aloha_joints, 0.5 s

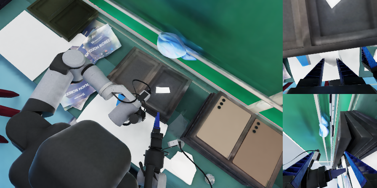R joints 24 -23 26 -119 15 -13 21, 333 -71 197, 90 43 0, 0 0 -100, 103. L joints -78 39 -76 -119 59 87 -6, 303 31 131, 25 -2 -97, -7 -100 1, 42. Camera 165 -98 1068, 24 17 -96, 59 -81 0
[-1.355, 0.676, -1.332, -2.078, 1.033, 1.522, -0.102, 0.41, 0.424, -0.407, 0.458, -2.085, 0.264, -0.224, 0.361, 1.00]

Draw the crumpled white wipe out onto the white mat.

[-1.342, 0.676, -1.354, -2.190, 0.999, 1.574, -0.204, 0.00, 0.424, -0.407, 0.458, -2.085, 0.263, -0.224, 0.361, 1.00]
